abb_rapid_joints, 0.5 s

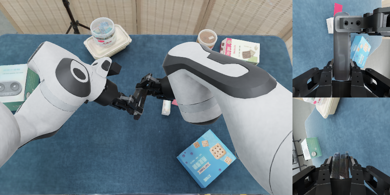R joints -12 9 32 -135 77 145 -78, 502 22 182, 16 71 -68, -17 -66 -73, 32. L joints -10 3 0 -140 -56 124 0, 431 47 177, -13 -68 -73, -17 -71 69, 27. Camera 227 -2 827, 36 2 -93, 8 -100 1
T_ROB_R: MoveAbsJ [-12.1,8.9,32.1,-135.2,77.4,145.2,-78.3], vmax, fine, tool0;
T_ROB_R: g_MoveTo 32.4;
T_ROB_L: MoveAbsJ [-9.7,2.7,0.4,-139.8,-56.3,124.3,-0.2], vmax, fine, tool0;
T_ROB_L: g_MoveTo 26.5;

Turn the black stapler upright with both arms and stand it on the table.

T_ROB_R: MoveAbsJ [-20.8,18.6,30.9,-135.8,96.5,122.3,-106.6], vmax, fine, tool0;
T_ROB_R: g_MoveTo 0.1;
T_ROB_L: MoveAbsJ [-14.4,-2.9,-5.7,-142.5,-26.0,139.1,-33.3], vmax, fine, tool0;
T_ROB_L: g_MoveTo 0.1;
